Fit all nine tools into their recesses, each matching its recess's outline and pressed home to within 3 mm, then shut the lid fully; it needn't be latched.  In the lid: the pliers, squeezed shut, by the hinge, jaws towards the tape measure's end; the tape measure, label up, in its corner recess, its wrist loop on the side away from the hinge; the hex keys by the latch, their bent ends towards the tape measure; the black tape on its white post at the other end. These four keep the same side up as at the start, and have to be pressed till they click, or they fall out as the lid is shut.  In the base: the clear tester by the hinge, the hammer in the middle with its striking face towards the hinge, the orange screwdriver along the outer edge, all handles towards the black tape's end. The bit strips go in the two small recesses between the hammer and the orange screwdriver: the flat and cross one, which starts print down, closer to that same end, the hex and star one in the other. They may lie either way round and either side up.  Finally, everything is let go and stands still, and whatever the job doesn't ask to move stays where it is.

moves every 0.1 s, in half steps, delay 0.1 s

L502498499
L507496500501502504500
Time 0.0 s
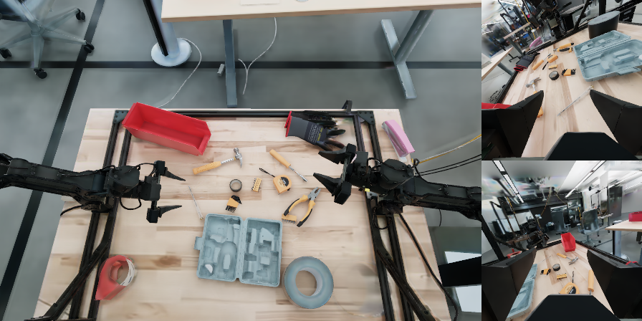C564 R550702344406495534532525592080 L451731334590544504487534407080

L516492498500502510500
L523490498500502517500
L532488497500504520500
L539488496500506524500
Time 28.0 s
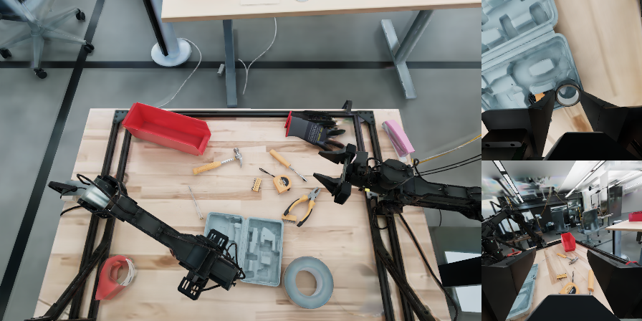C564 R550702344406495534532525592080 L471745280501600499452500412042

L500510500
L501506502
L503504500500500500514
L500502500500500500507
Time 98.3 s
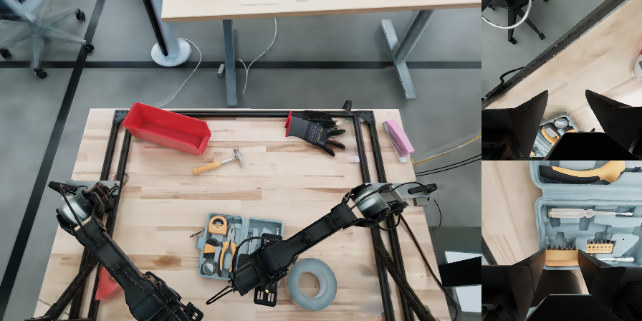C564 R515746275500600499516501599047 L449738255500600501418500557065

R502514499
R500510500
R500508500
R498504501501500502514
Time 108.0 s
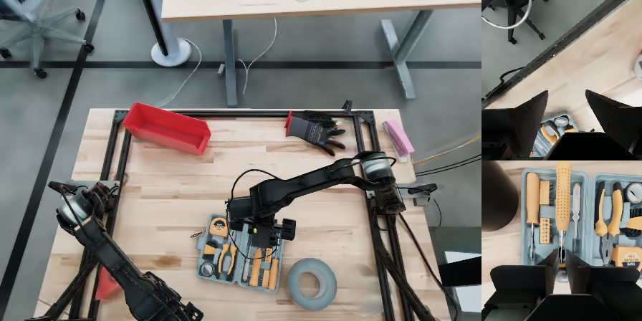C564 R511743300494595469402500519009 L449738255500600501418500557065

hold
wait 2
R497502500492500503492
R496506501484498504492
R497510500487500502492
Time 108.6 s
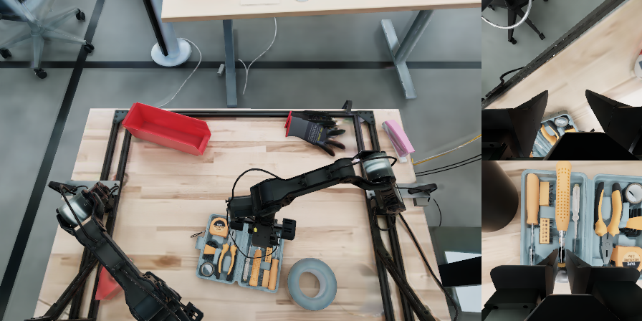C564 R511744300493594466402500520009 L449738255500600501418500557065

R500512497
R502516499
R500520500
R498518501
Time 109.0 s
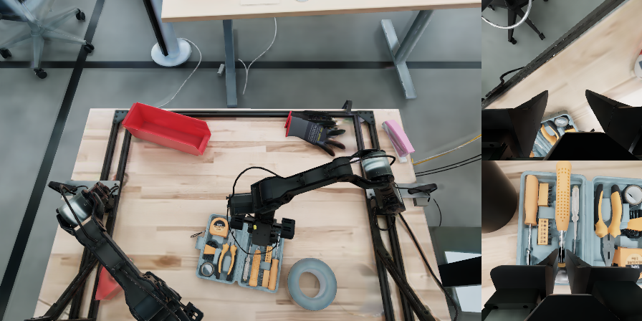C564 R510746299492592462402500519009 L449738255500600501418500557065

R498514501
R501510504
R503506508
R503504508506500498492
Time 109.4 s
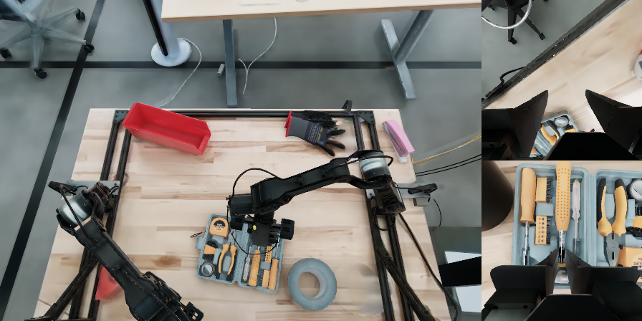C564 R510748300492592462402500520009 L449738255500600501418500557065

R504504502512500496492
R501502502510500497514
R499500498506500498505
hold
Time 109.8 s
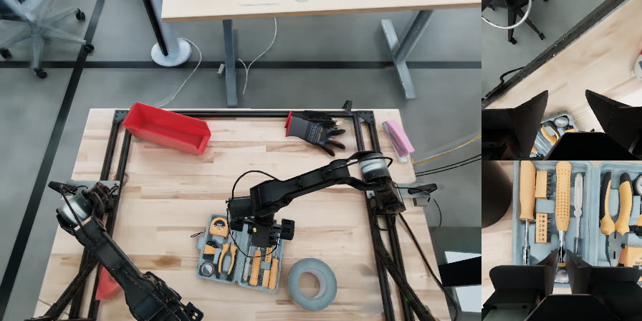C564 R510748300494594468402500519013 L449738255500600501418500557065

hold
R503496500
R501488502
R499490488500500500487
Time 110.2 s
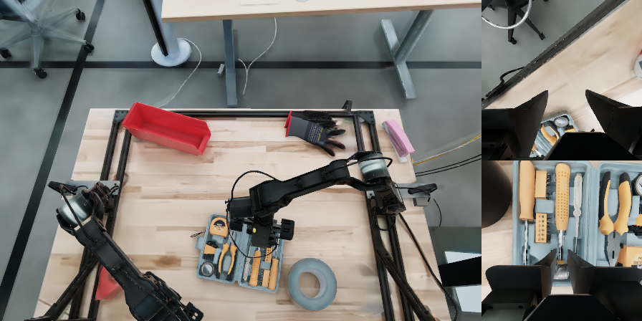C564 R510748300494595468402500519014 L449738255500600501418500557065

R497496475500500500487
R495498469
R495500472
R496500478
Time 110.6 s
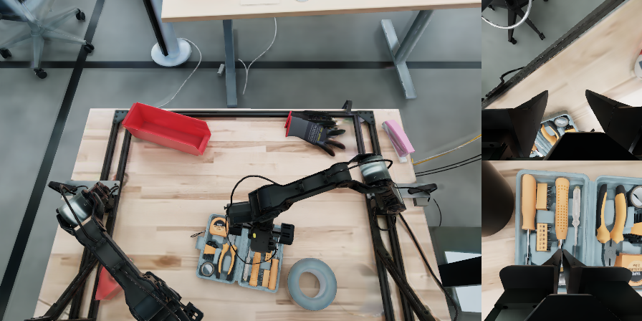C564 R510746296494595468402500519000 L449738255500600501418500557065

R499508491
R499514498
R502518499
R500516500
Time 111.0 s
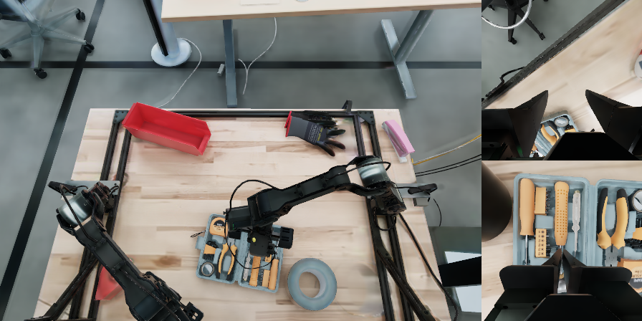C564 R509748294494595468402500519000 L449738255500600501418500557065

R502514499
R503514500
R503512500
R503510500
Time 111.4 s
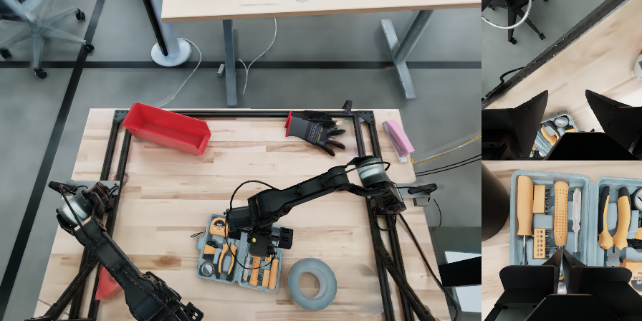C564 R509749294493594468402499519000 L449738255500600501418500557065

R503492500
R503478500
R504466499500500500540
R503458500500500500540
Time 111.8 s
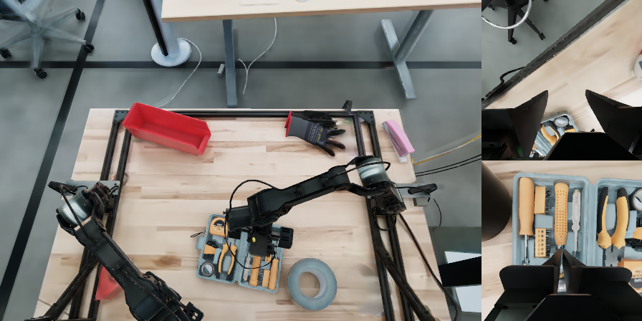C564 R509747294494595468402500519004 L449738255500600501418500557065

R502474499500500500540
R502492499500500500527
R503504500502500499514
R500500500500500500506
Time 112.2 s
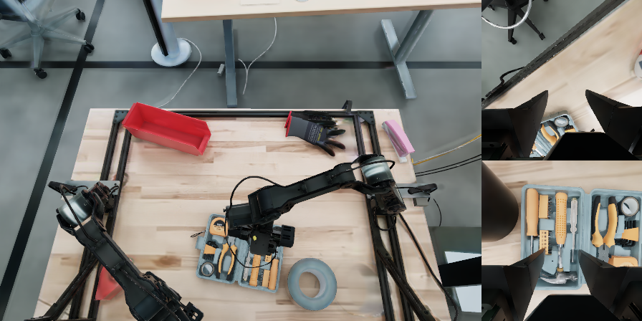C564 R509742294493595468402499519053 L449738255500600501418500557065

hold
hold
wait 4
R497500490502500499500
R494500465506498495500
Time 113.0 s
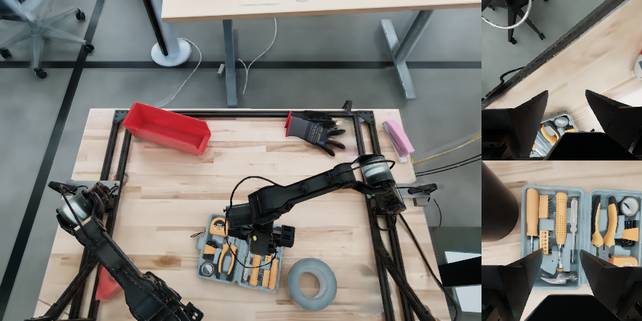C564 R509742294493595469402500519056 L449738255500600501418500557065

R490498431514498492500
R491498405519498492500
R496498389521498495500
R506500382522498496500
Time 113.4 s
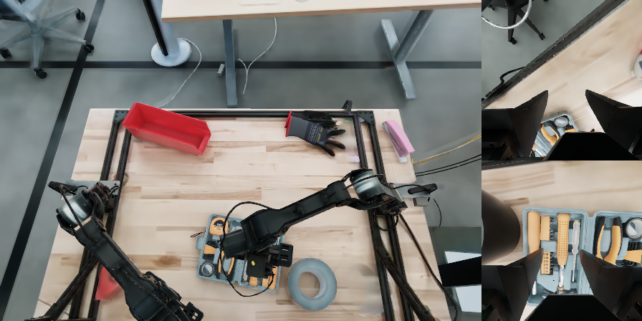C564 R508742280498598478402502518056 L449738255500600501418500557065

R516500389522498499500
R520500412517498500500
R513500446510498500500
R505500479
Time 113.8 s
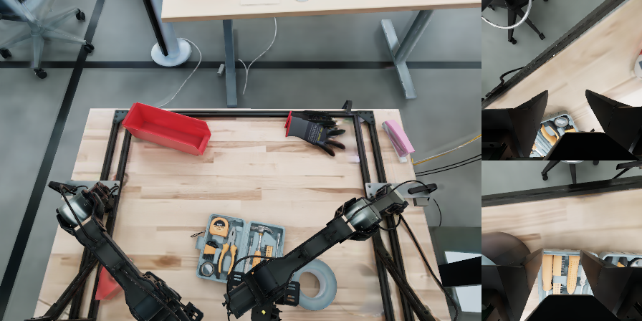C564 R511743260500600492401501516056 L449738255500600501418500557065

hold
hold
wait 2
R499512498
R499526498
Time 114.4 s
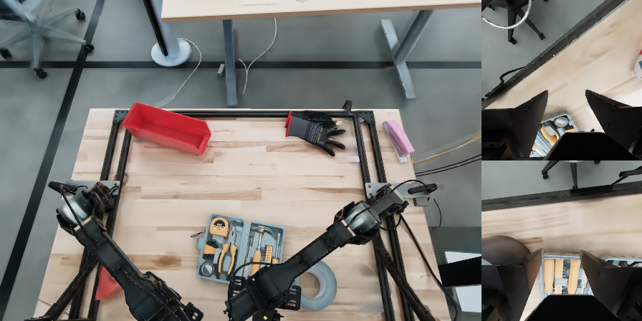C564 R511743259500600493401501516056 L449738255500600501418499557065

R499532498
R499522498
R501518502
R499518506
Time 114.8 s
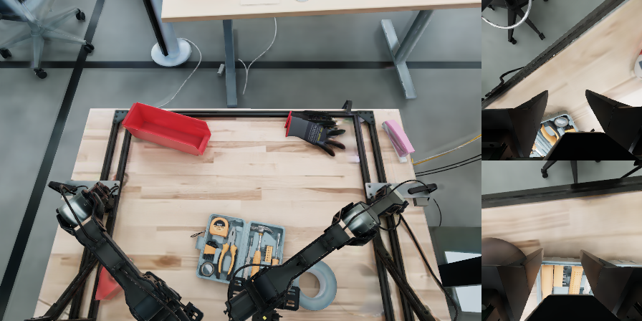C564 R511748259500600493401501516056 L449738255500600501418499557065

R500512510
R500502517
R501498519
R501500519
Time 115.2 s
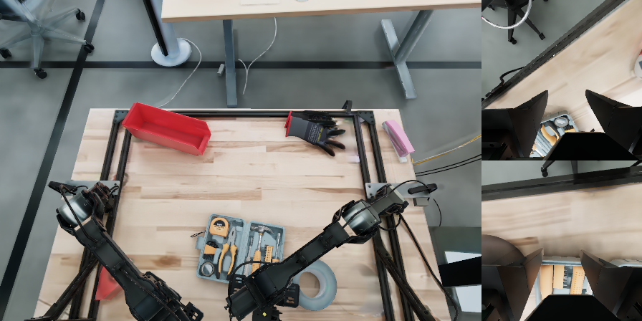C564 R511750261500600492401501516056 L449738255500600501418500557065

R501500519
R500502517
R499492508
R500482503
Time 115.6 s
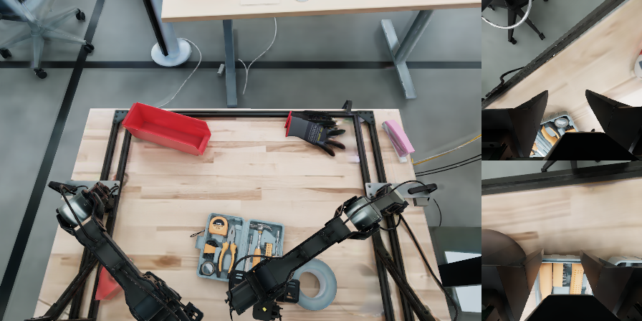C564 R512749263500600491401501516056 L449738255500600501418500557065

R500462503
R503446500
R500462500
R501488502
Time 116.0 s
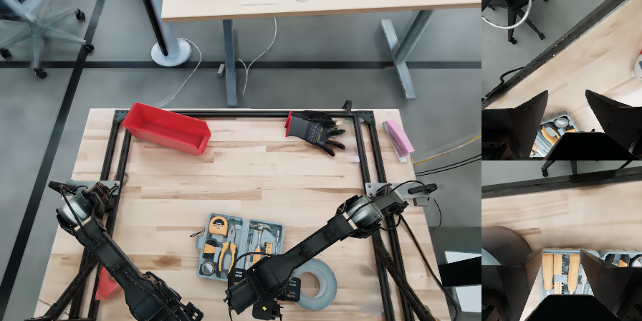C564 R512742264500600493401501516056 L449738255500600501418500557065

hold
hold
hold
hold
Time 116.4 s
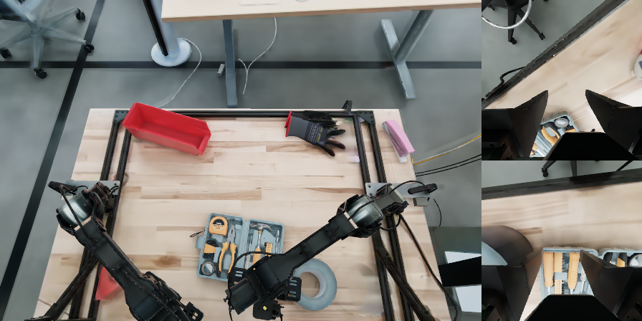C564 R512742264500600493401501516056 L449738255500600501418500557065

hold
R496498501500504503500
R485500503501512504500
R471502511500522507500
R455502520498534511500
R444504525495542514500
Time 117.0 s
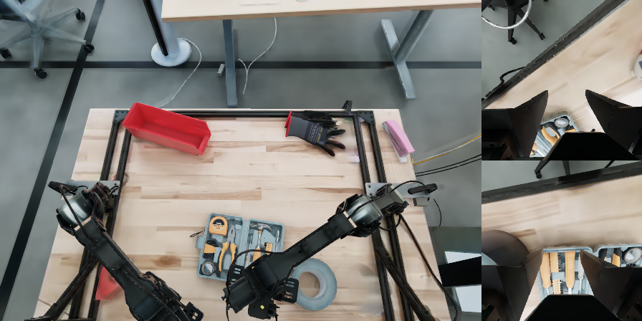C564 R508741265495600493403497526056 L449738255500600501418500557065

R436502531494552516500
R426500538491558519500
R423498543490564520500
R419496549488568521500
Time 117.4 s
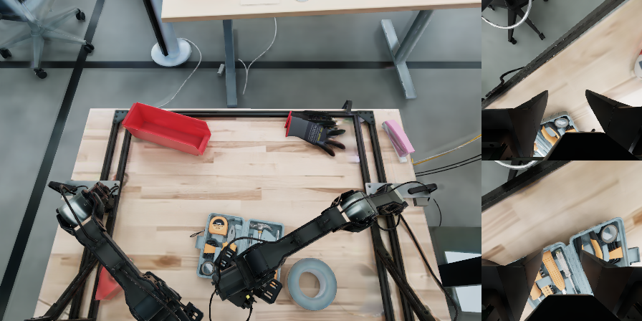C564 R495742271481598494420488559056 L449738255500600501418500557065

R420492553486568522500
R421492557483568524500
R424490559480566524500
R430490560480564524500
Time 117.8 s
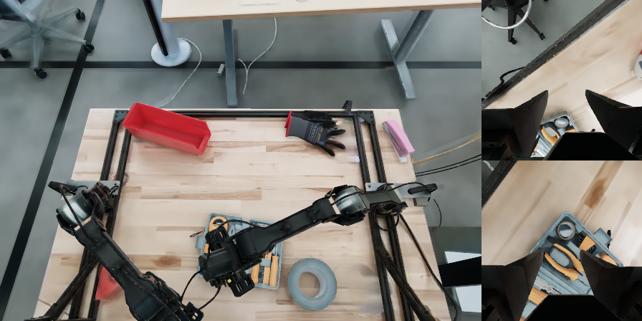C564 R479741282463593498458485589056 L449738255500600501418500557065

R438488557481560521500
R444488555481554521500
R455488550481546518500
R463490541484536516500
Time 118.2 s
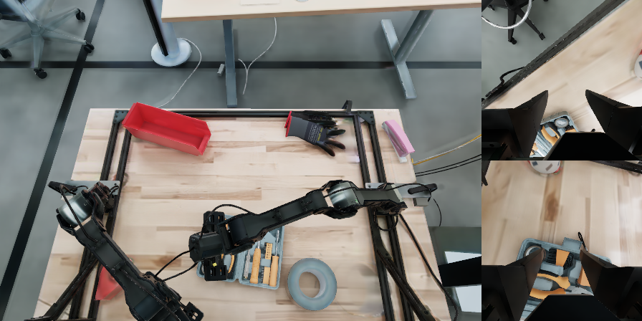C564 R466739293450587505499494600056 L449738255500600501418500557065

R473492532491528511500
R484498519495516506500
R493498507497506502500
hold
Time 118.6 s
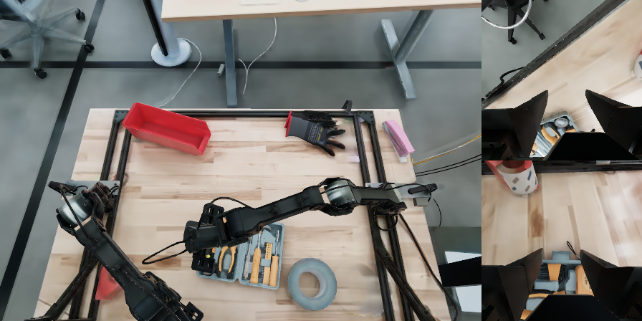C564 R461737298445583508516500599056 L449738255500600501418500557065

hold
hold
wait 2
R500510500
R498516501
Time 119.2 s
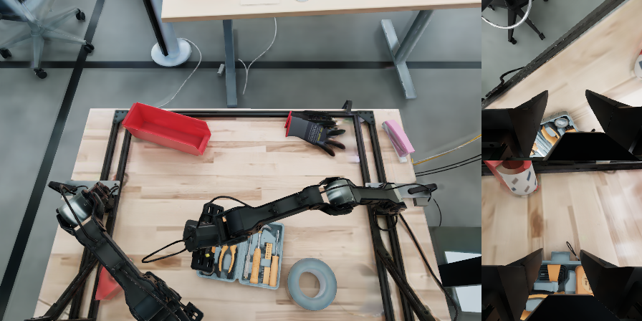C564 R461738298445583508516501599056 L449738255500600501418500557065

R497518500500502500500
R497518500
R498514501
R498514501
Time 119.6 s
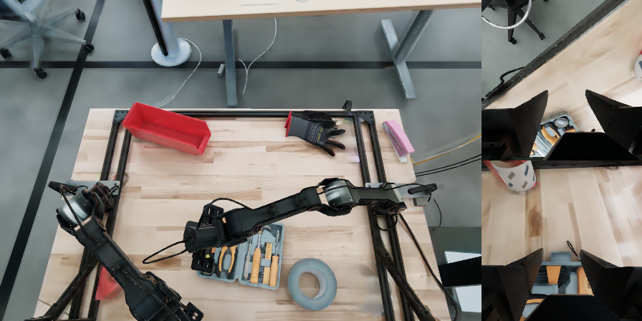C564 R461741298445583508516500599056 L449738255500600501418500557065

R498512501
R499510498
R500508500
R498512501
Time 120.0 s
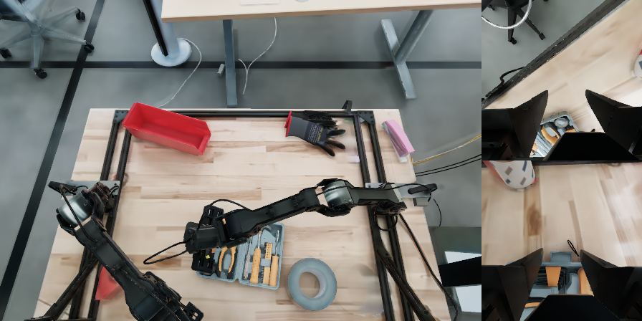C564 R461743298445583508516500599056 L449738255500600501418500557065

R498512501
R498510501
R500508500
R500510500
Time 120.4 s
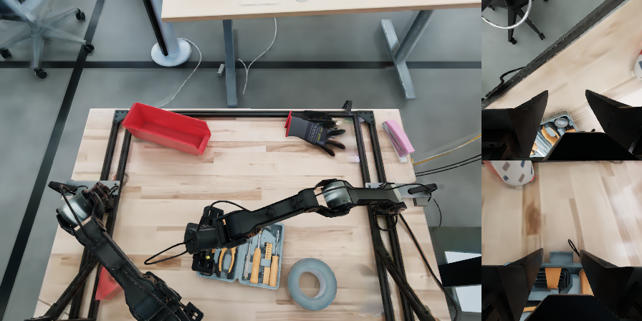C564 R461745298445583508516501599056 L449738255500600501418500557065

R500512500
R500512500
R500508500
R500506500
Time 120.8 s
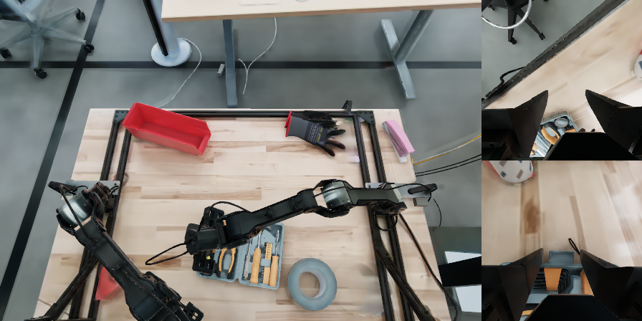C564 R461747298445583508516501599056 L449738255500600501418500557065

R499504498
R500504500500502500495
R500504500500502500495
R498498501500502500491
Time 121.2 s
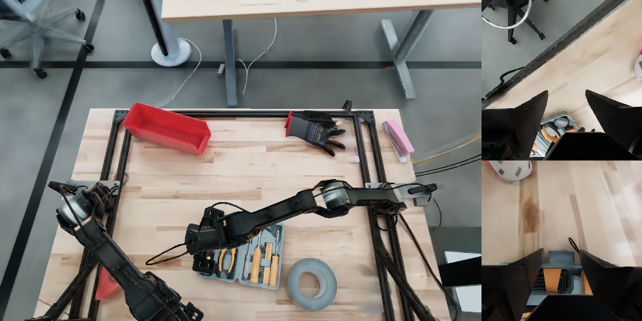C564 R461748298445583509516500599054 L449738255500600501418500557065

R500500500500500500491
R500502500500500500491
R500500500500500500491
R500498500500500500491
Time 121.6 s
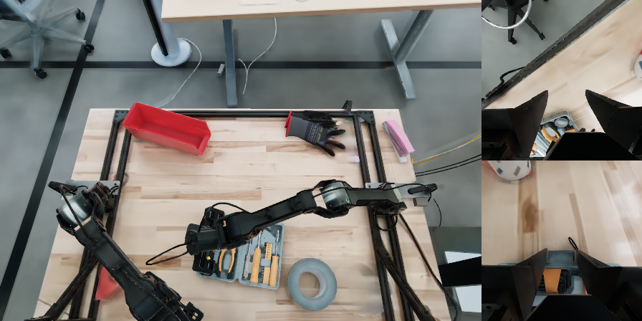C564 R461748298445583509517500599042 L449738255500600501418500557065

R500500500500500500491
R500500500500500500495
R500500500500500500495
R500500500500500500495
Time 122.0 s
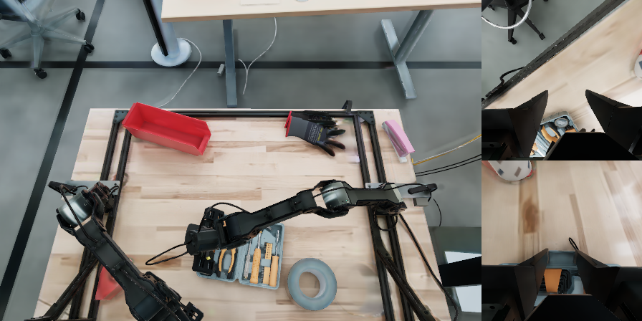C564 R461748298445583509517500599040 L449738255500600501418500557065

R500500500500500500506
hold
hold
R500488500
R503478500
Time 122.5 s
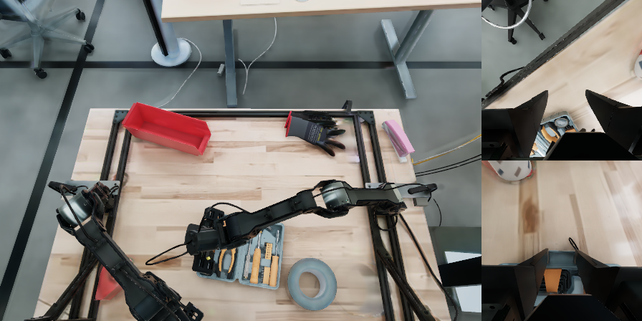C564 R461748298445583509517500599040 L449738255500600501418500557065

R504462499
R506452498
R515440497499500496500
R522436496499500491500
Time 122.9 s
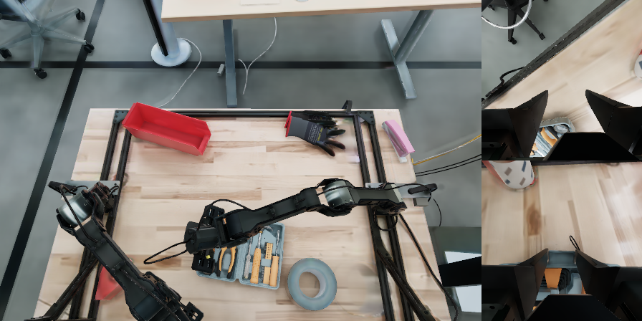C564 R462741298446584509517500599040 L449738255500600501418500557065

R534432495497500490500
R541434492497500490500
R550444491497500490500
R555446490497500490500
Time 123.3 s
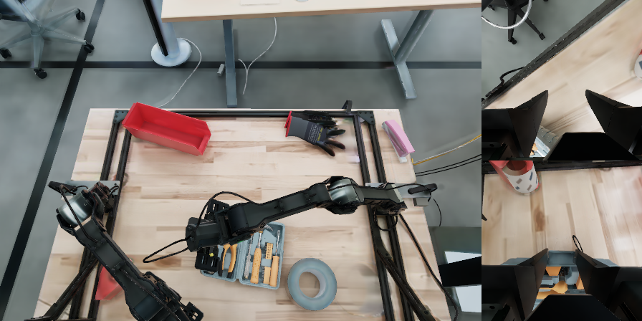C564 R468728297452587508517500599040 L449738255500600501418500557065

R546464492499500491500
R534478495498500494500
R526484496
R527486493499500496500
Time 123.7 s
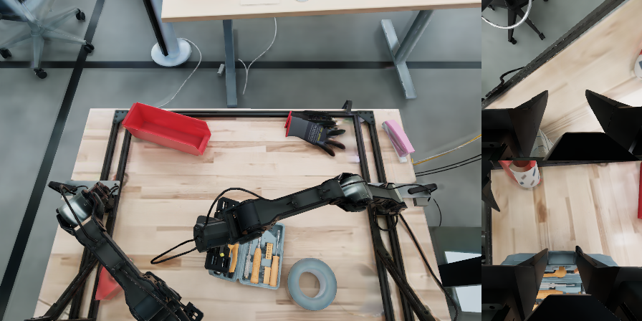C564 R476721296457590507517500599040 L449738255500600501418500557065

R526486496498500494500
R521488495
R524490495499500496500
R526490496
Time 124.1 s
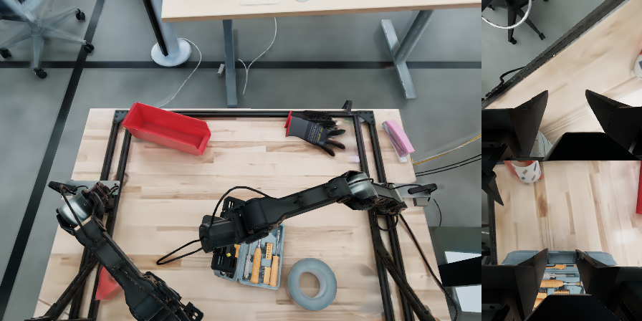C564 R481718295459591507517500599040 L449738255500600501418499557065

R530492493499500496500
R528492495
R530492493499500496500
R524494495
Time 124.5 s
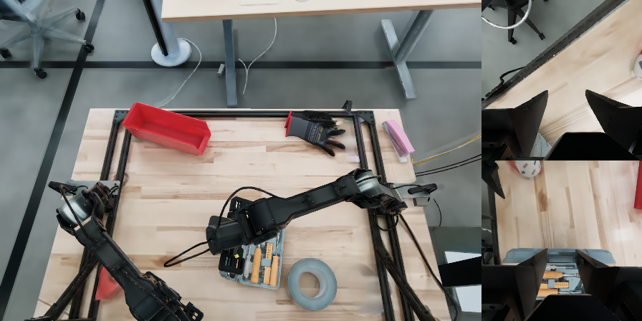C564 R486716294462592507517500599040 L449738255500600501418499557065

R524494495498500497500
R527494493498500497500
R530498493499500496500
R530498493499500496500
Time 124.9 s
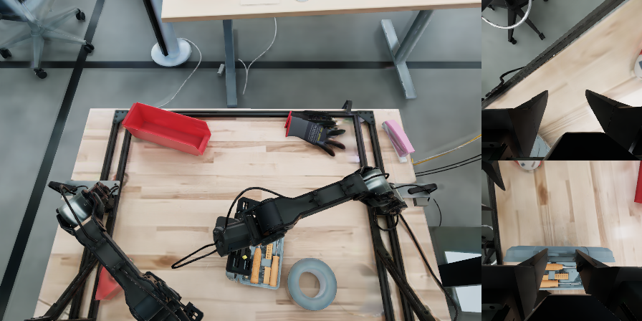C564 R492715293464593506517500599040 L449738255500600501418499557065

R530498493
R524496495498500497500
R524500495
R525502494498500497500
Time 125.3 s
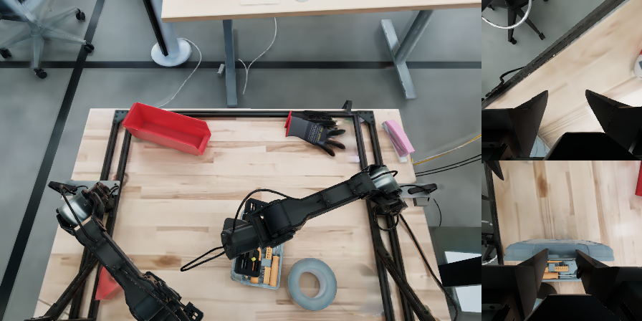C564 R497715292467594506517500599040 L449738255500600501418499557065

R530504493
R530502493499500496500
R530504493
R518500494
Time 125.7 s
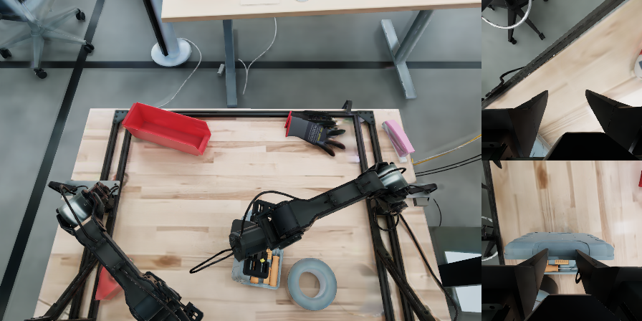C564 R503716291470595505517500599040 L449738255500600501418499557065

R518504494500500503500
R521504495499500508500
R525508494500500510500
R525508494501500512500
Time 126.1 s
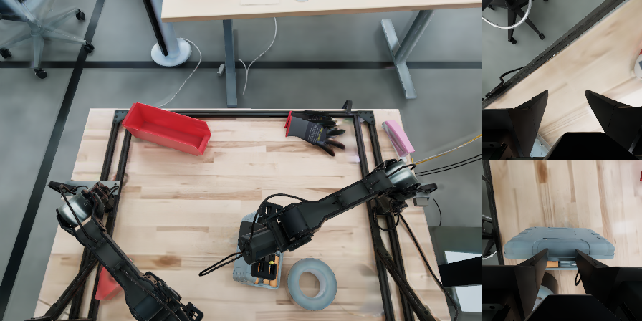C564 R507718290468594506517500599040 L449738255500600501418499557065

R518504494501500509500
R518508494501500509500
R521510495501500509500
R524514495501500509500
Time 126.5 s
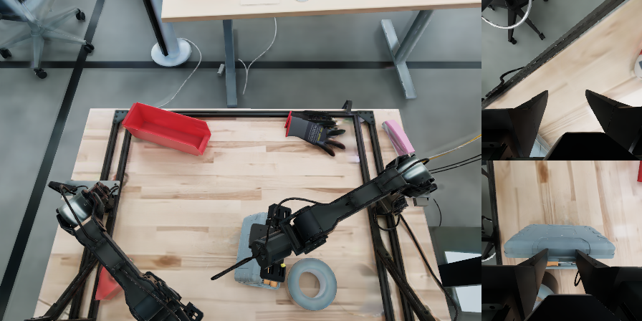C564 R512720290462592507517500599040 L449738255500600501418500557065

R524516495500500510500
R519512496501500509500
R518514497500500507500
R516516496501500509500
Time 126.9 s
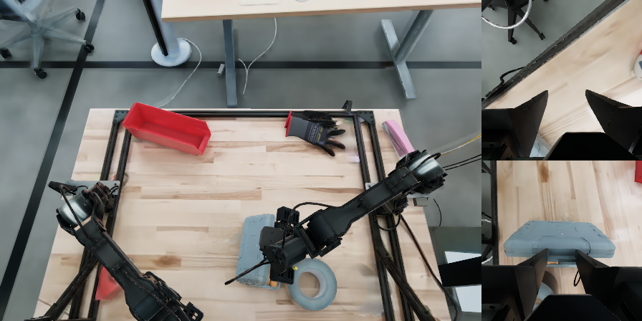C564 R516722289456589507516500599040 L449738255500600501418500557065

R518520494500500510500
R521522495501502509500
R512514496
R510514497500500507500
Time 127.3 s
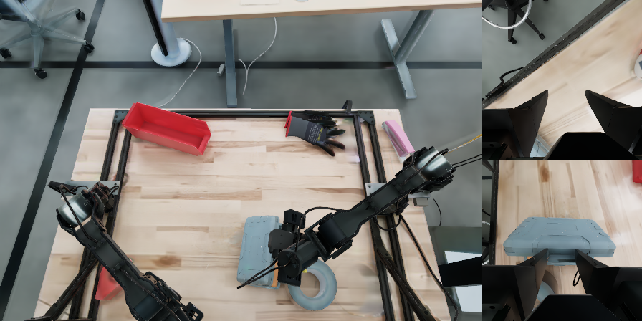C564 R520725288450586509517500599040 L449738255500600501418500557065

R512520496501500509500
R516526496501500509500
R516526496501500509500
R509516499499500506500
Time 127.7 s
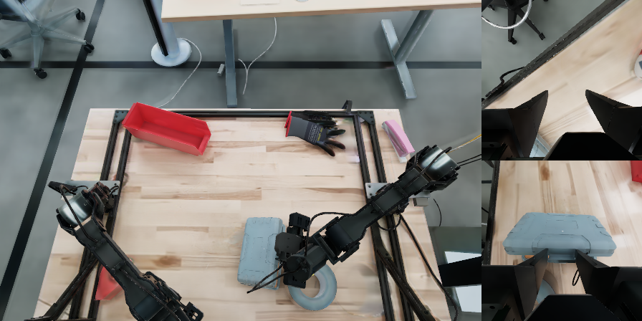C564 R523729287446584509516500599040 L449738255500600501418500557065

R506516498499500506500
R509520499501502509500
R512524496503502510500
R509522496501500509500
